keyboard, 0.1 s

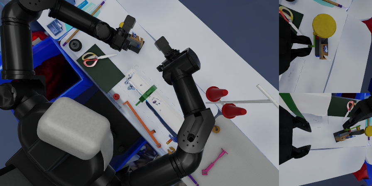R 138 934 234, -11 97 23, 77 -6 64, 61. L -75 1006 357, 13 97 23, 87 0 -50, 9. Camera 1104, 0 100 7, 100 0 0

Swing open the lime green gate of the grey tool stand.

L> a7 s6 e5 x9
